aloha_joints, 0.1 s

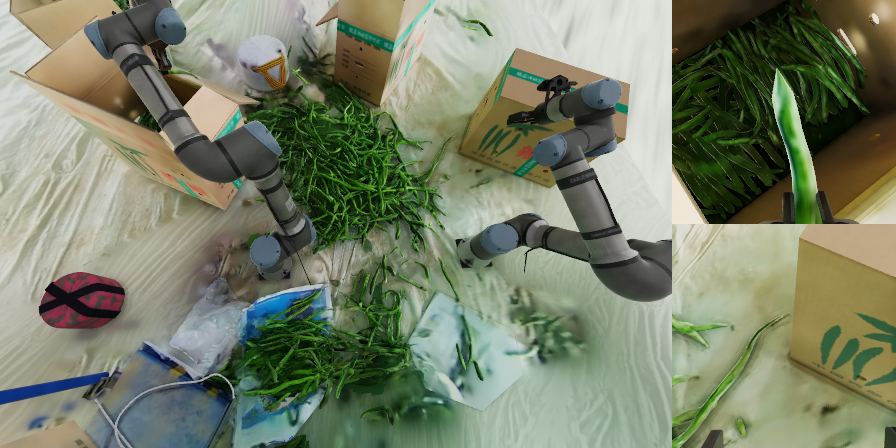R joints -72 -54 -112 -76 81 16, 382 -516 429, 49 -1 -87, -1 -100 1, 88. L joints -57 -112 -43 -101 104 -85, 600 766 506, 7 33 -94, 86 45 22, 15. Camera -295 231 1208, 37 -5 -93, -6 -100 3
[-0.994, -1.951, -0.753, -1.760, 1.817, -1.478, 0.17, -1.256, -0.948, -1.951, -1.331, 1.410, 0.282, 1.00]

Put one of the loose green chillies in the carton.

[-0.896, -1.957, -0.690, -1.808, 1.833, -1.539, 0.16, -1.256, -0.948, -1.951, -1.331, 1.410, 0.282, 1.00]
